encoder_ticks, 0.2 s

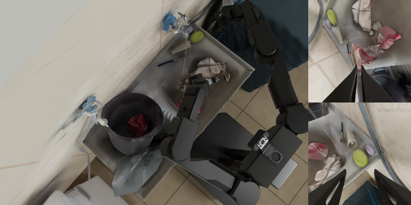R joints -86 34 105 0 -58 85 -6, 608 -426 319, 44 58 -69, 79 -61 0, 68. L joints 108 -10 -101 83 69 -43 -57, 475 -67 427, 36 -22 -91, -77 48 -42, 9. Camera 414 296 1615, 12 -13 -99, -75 -66 -1
1068,2440,3245,2043,1386,3019,1982,68,3282,1932,905,2987,2833,1563,1395,9

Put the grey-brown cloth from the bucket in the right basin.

1068,2440,3245,2043,1386,3019,1982,70,3270,1961,914,2988,2830,1582,1402,0
